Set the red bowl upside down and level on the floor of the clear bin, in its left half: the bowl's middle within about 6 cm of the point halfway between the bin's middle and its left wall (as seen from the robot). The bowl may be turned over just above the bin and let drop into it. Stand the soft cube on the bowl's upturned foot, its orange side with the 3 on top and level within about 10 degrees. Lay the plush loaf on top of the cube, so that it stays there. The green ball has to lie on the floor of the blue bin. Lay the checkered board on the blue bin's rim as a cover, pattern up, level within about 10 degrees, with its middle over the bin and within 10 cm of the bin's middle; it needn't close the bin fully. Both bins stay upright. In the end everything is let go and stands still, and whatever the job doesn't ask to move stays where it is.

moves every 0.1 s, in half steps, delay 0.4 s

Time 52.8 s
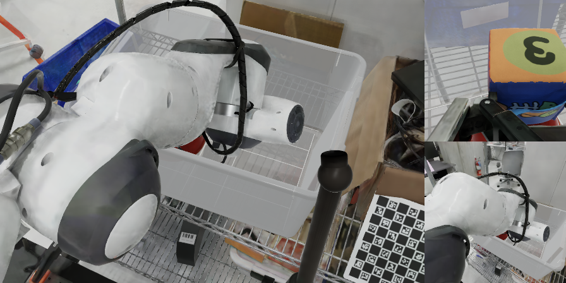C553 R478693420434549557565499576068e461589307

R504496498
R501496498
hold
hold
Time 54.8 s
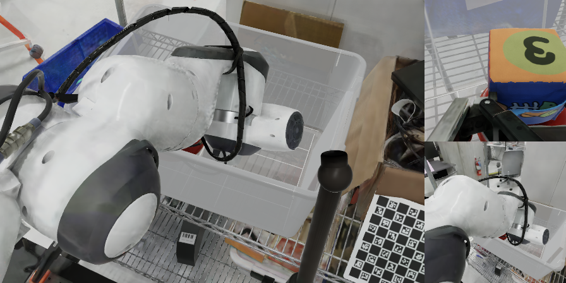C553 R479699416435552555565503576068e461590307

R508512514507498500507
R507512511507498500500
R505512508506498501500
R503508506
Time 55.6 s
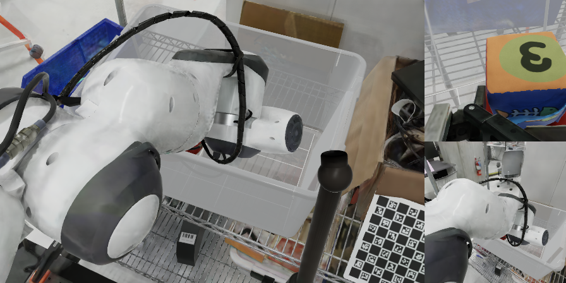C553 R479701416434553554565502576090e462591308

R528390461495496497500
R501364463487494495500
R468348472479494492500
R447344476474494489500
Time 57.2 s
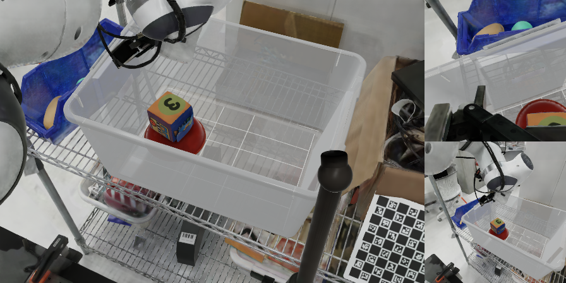C553 R456654419446579528562515577090e438562300

R388536557471500486490
R394548554470500487494
R410564547470502487491
R421574544472502488500
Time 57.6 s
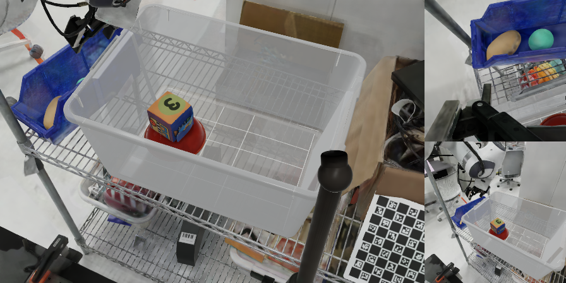C553 R434652426453586517563520575076e429563304

R437592537473504487500
R446604533475506488500
R459618527477508489500
R469628521478510490500
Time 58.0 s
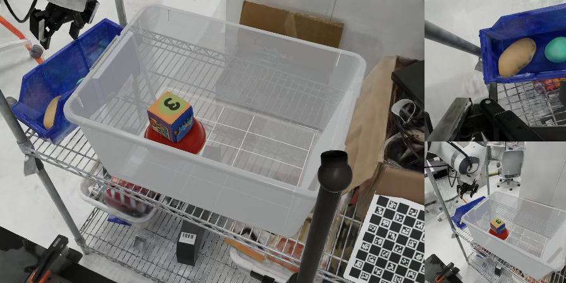C553 R416658432459591506566525571066e422571312

R482620515480510491500
R490608513483508493500
R495578509487506495500
R498552508490504497500
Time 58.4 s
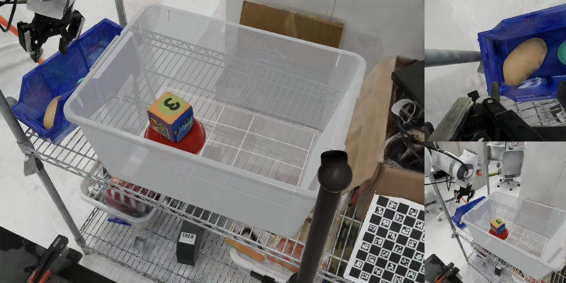C553 R408670435465594498569528566064e418582320

R499526506494502499500
R498510503
hold
hold
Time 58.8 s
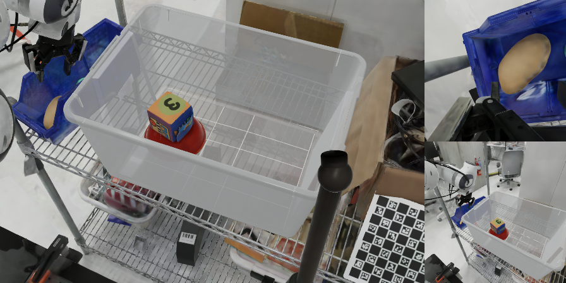C553 R405689437469595492574529560064e416595325

R498502496
R499504495494498499500
R499506497
R500506500
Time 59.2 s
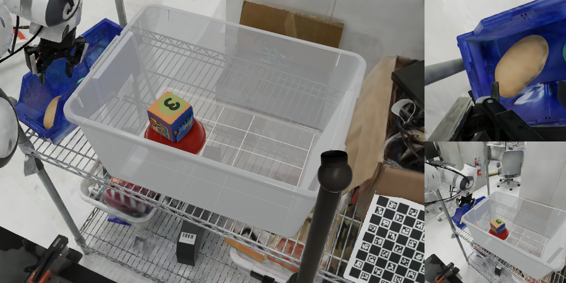C553 R405690438469595493575529559064e416598326

R499504502
hold
hold
hold
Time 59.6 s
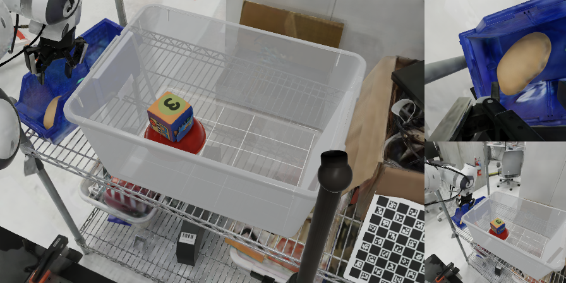C553 R405690437470595490575530559064e416600326

hold
hold
hold
hold
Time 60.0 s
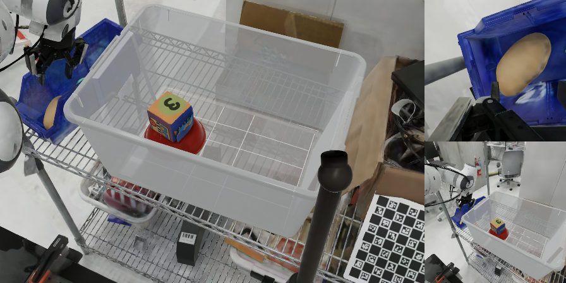C553 R405691437470595490575530559064e416601327

R495520497497502501500
R490542497497504498500
R485558498497504498507
R485568503498502499507
R485570510501500498512
R487568518505500499507
R487566522507500500513
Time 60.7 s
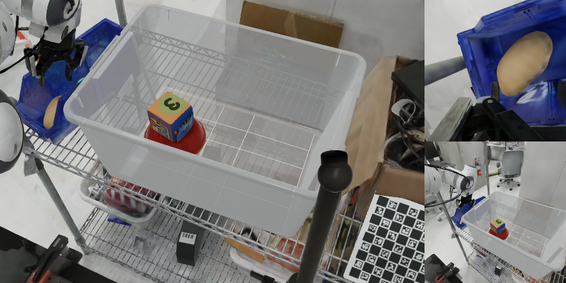C553 R404693436470595488576531558065e416603327

R486564524507500500507
R486560524507500500510
R486556524507500500500
R487552522506502501500
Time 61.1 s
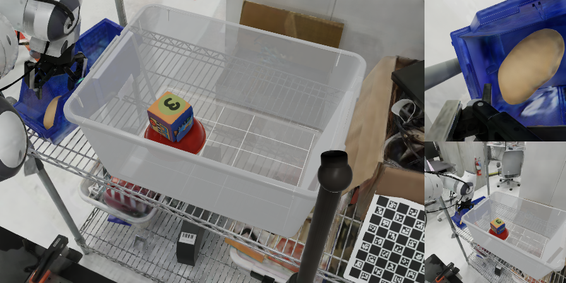C553 R402702435471595486575532557078e415608328

R489546519506504501500
R488544516506504501500e500534500
R487542513508504502500
R487538513508504502500
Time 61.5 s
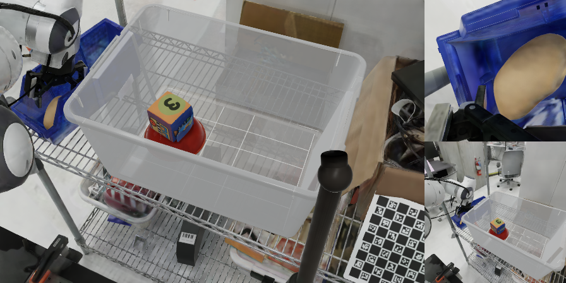C553 R400711435472595485575531558089e414615329

R488536512506504501500
R489528510505504503500
R491522511505504503500
R494514515505504503500
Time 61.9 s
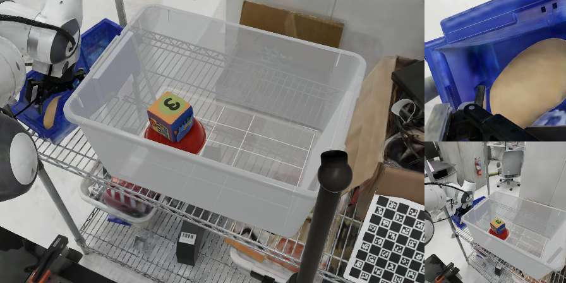C553 R399718435472595486576531558089e414620329

R494510515506502501500
R495508516506502501460e500506500
R494508515506502501460
R495508516506502501460
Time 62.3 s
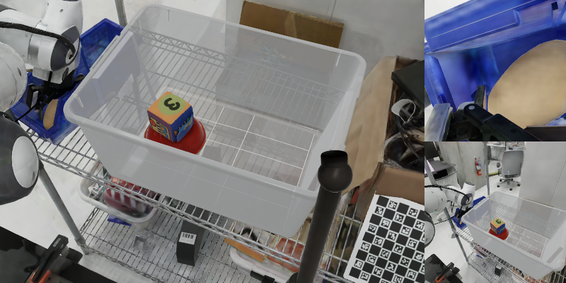C553 R398721434472595486576531557089e413622329

R496508514506502501460
R496508514505502503460
R498512511505502503460
R505482512505504503460e504482500
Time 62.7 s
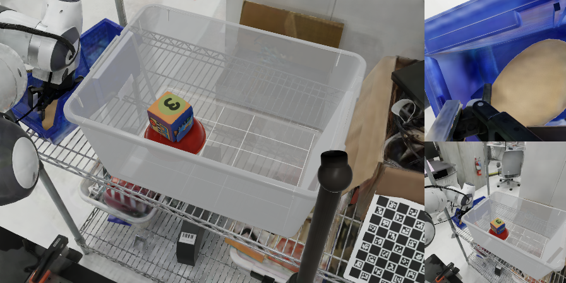C553 R398722434472595486576531557078e413623329

R511450516503506502460
R513418513501506503460
R516388509500506504460
R511360502498500503460
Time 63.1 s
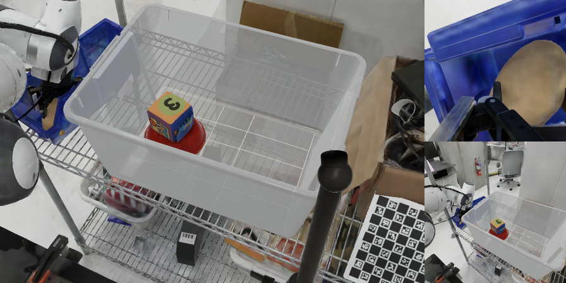C553 R397721436471595487576531557061e413623329

R505344487495496504460
R500332477494488503460
R496326467496482502490
R499324467503476502490
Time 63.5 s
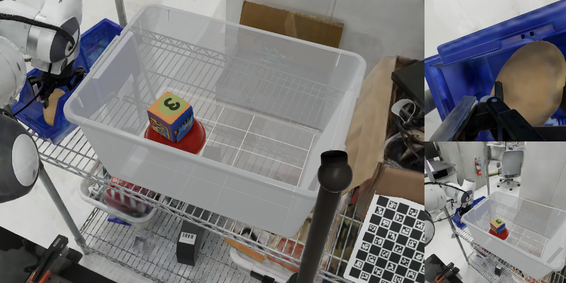C553 R399713440471595492578529556058e414619329

R500324468511470502490
R504328465516466500490
R508330463522462499490
R523346458523460497490
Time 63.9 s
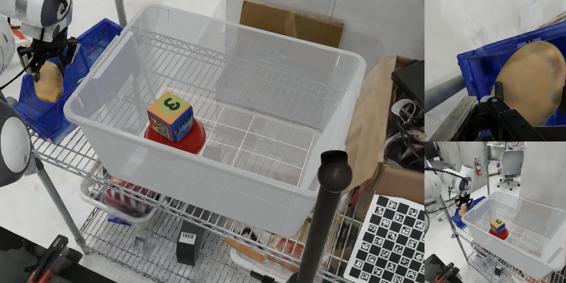C553 R399694442471595492576528559058e415611328

R536364454524460495490
R561396443518458492490
R581422434516456489490
R608452422511454485490
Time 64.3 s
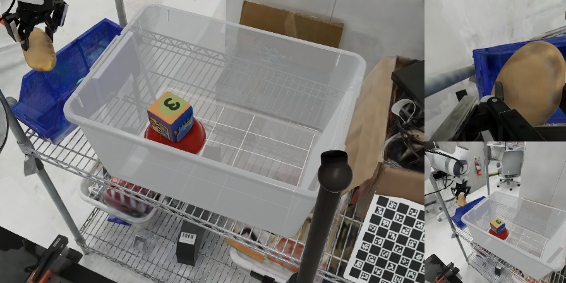C553 R400666444472596500566519573057e414592324

R627472414507454483490
R638486407505454480490
R640492404505454480490
R636496403502452480490
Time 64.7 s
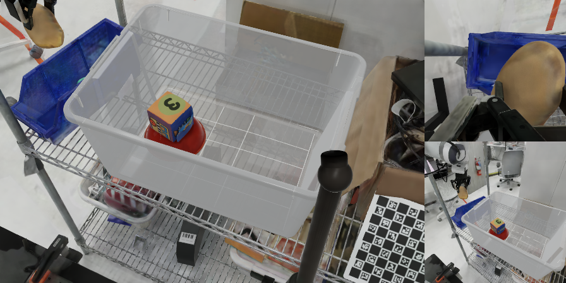C553 R409651442478597506551506586057e415578317

R629498402499450481490
R619508408496448484490
R611518414495446485490
R600532424490442489490
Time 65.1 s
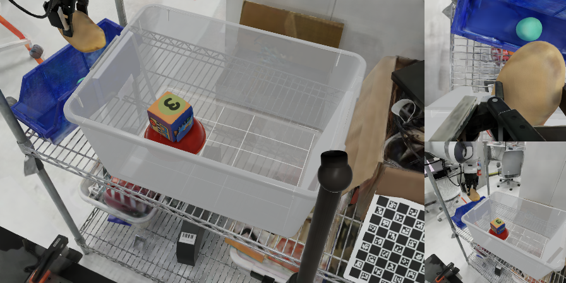C553 R432650434488599506531498595057e419570312

R593544432484438491490
R582558444478436494490
R574572453473434495490
R561588464464432498490
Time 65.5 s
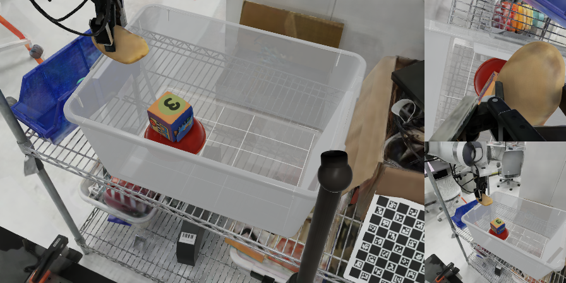C553 R452652425498600503507497600057e424566308

R553596478459430499490
R539590488461436500490
R532584498464442502490
R523558500470456503490
